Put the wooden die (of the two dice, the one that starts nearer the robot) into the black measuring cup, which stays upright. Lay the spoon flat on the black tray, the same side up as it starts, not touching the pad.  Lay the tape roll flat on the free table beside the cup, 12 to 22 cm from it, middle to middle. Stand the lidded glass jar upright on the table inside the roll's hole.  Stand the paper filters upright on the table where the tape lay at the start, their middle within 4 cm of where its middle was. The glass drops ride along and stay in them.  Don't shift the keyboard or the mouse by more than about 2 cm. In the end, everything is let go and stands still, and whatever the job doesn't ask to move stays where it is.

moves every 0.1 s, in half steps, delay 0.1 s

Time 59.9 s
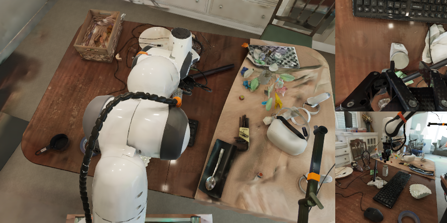C564 R511732396499600500402499518050e486610293

R504512511
R505506507
R506500502
R504498498
R504496495
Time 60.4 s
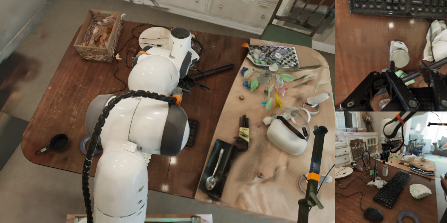C564 R512734398499600500402499520050e486612295

R502498494
R501498496
R501498496
R501498496
R501498496
R501498496
R498498496
R498498496500500500530
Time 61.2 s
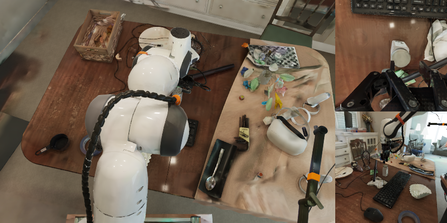C564 R512734398500600500402500520050e486612296

R498498496500500500530
R498498496500500500526
R498498496500500500516
R498498496500500500507
R498498496
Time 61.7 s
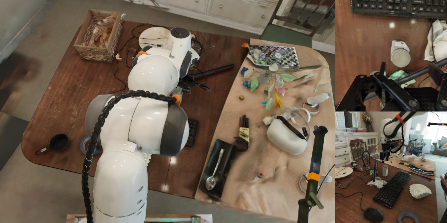C564 R512734398500600500402500520079e485612295

R498498496
hold
hold
hold
hold
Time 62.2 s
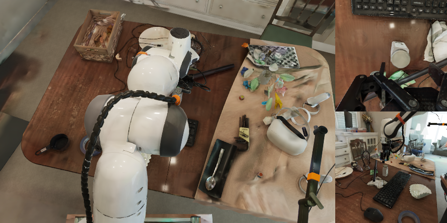C564 R512734397500600500402500520080e485612295

hold
R505520504500508500500
R509538505500518500500
R513566506500522500500
R515592510503520500500
R513588516503516500500
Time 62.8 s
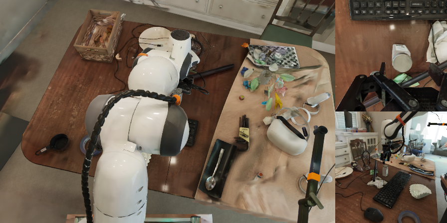C564 R512737396500600498404501527080e486613296

R508588519504510501500
R505582522504506501500
R504568524504504501500
R503558525
R503540528
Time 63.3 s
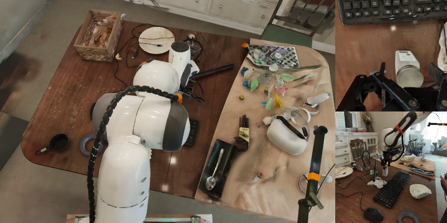C564 R513751394501600498405501532080e487619300

R505526529
R505518529506502502500
R506514528506502502500
R504516527506502502460
R504516521504502501460
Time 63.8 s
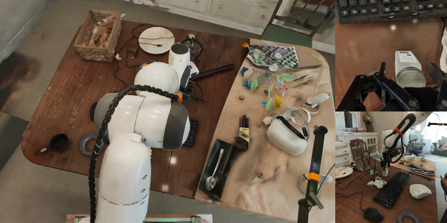C564 R513753395501600498405501532078e487621301

R503514515502500501460
R501508508502498501460
R499502504502498501460
R499498502500498500460
R500498497500498500460
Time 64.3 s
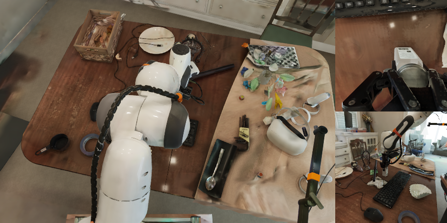C564 R514755398500600500406500533044e487623303

R500498497500498500460
R500498497500498500460
hold
hold
hold
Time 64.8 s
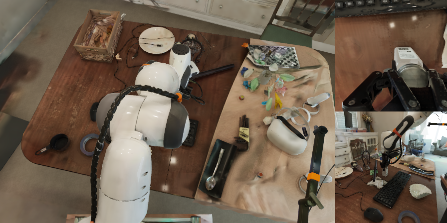C564 R514755398500600500405500532044e487623303

hold
R500472497
R500448497
R500404497
R497366495
R494356488
R494358482
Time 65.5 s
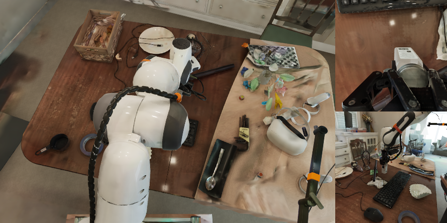C564 R515742400501600502405500532044e486618300

R495402478
R495446475
R496480473494500501490
R496496473494500501490
R497496475494500501490
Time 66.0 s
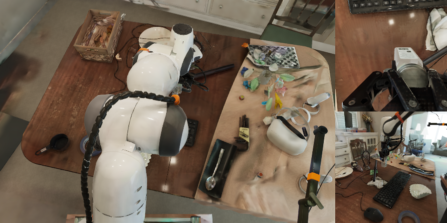C564 R514731400500600502405499532044e485612295

R498492480
R498490483
R500488487
R500490490
R502494494
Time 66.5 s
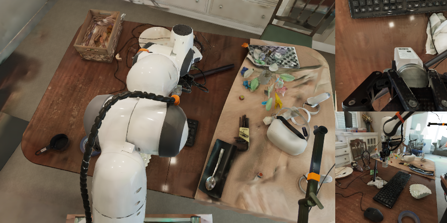C564 R514730398500600500405500533044e485611295

R503498497
hold
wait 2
R503502503
R503502503
R502502504
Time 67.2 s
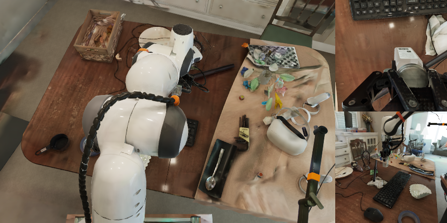C564 R514730397500600500405500532044e485611294

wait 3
R477502502500498500490e494500501
R418506496500488500490e474488494
R332512482500474500490e444472483
R238516452500458500490e412454465
R282508455503466500490e424456464
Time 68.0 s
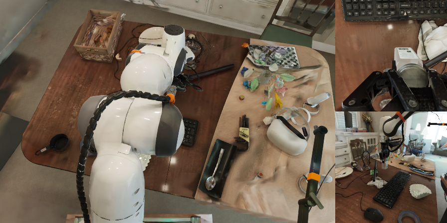C564 R501732397499600499403500524044e481610294

R248506414503460500490e414444444
R229504368504450498490e413434420
R300502385504462498490e438444430
R278502341504456498490e434438413
R279504306506450499490e439436397
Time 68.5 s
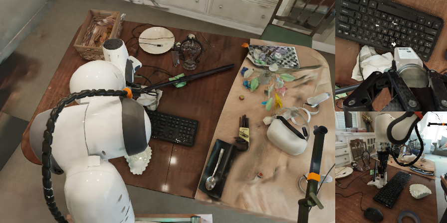C564 R450736381500600497400499493044e465602286

R344500343506462499490e460450416
R348500318504460501490e465450407
R374500316506460502490e476452406
R394500322507460501490e483456409
R426496356507470501490e492466424
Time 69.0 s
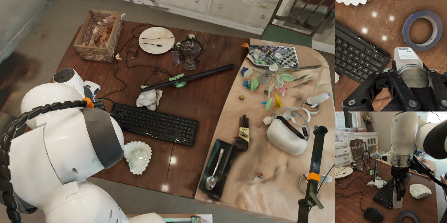C564 R416739349501600497407499464044e456595273

R465490413506484502490e502476447
R495488465506496502490
R508488496
R506490505
R503492505
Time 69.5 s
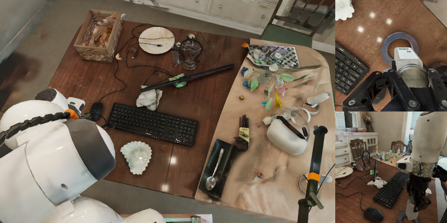C564 R409739334501600498411500454044e454591265

R502492504
R500494503
R502494501
hold
hold
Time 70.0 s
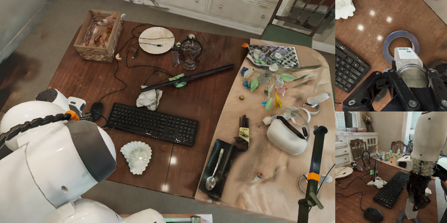C564 R409738335500600500411500454044e455591265

hold
hold
hold
hold
R497516503
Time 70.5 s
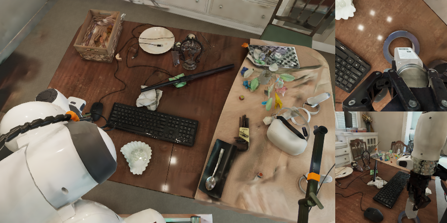C564 R409738335500600500411500455044e455591265

R498532506
R498546506
R497558507
R497564507
R497562507
R495550506
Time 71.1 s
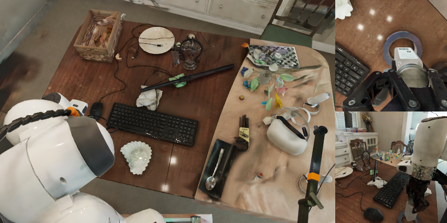C564 R410743335500600501411500455044e453593268

R494544508
R492538509
R492534509
R491530511
R491530511
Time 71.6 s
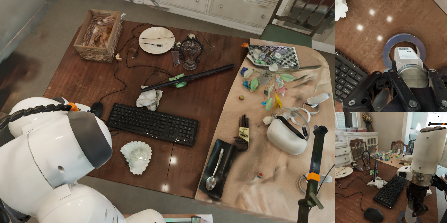C564 R410749334500600501411500455044e451595272

R491532511
R490534512
R490530512
R490526512
R490520512
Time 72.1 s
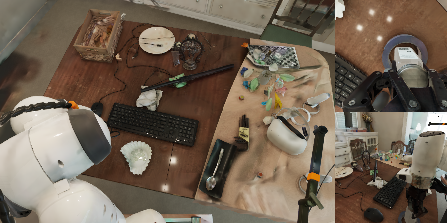C564 R411752334500600501411500455044e450597274

R491516511
R491514511
R491514511498498499531
R492514509498500499531
R495512506498500499531
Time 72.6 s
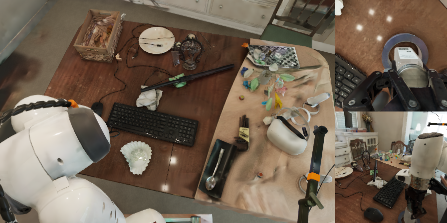C564 R410753335500600501411500455052e449598275

R497508503498500499523
R501504498498500499513
hold
R503498497
R503496497
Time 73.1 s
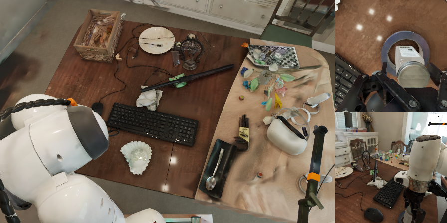C564 R409755336500600500411500455076e448599277

R503496497
R503496497
R503496497
R503496497
R503496497
R501496498
R501496498
R501496498
R500496500
R500496500
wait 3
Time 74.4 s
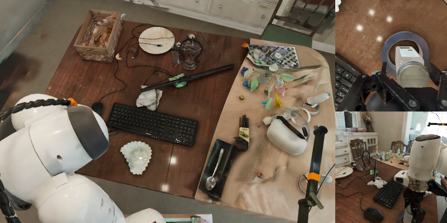C564 R409754336500600500411500455076e448599276

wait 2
R501476498
R501452498
R501416498
R500390497
R530388475503498500500
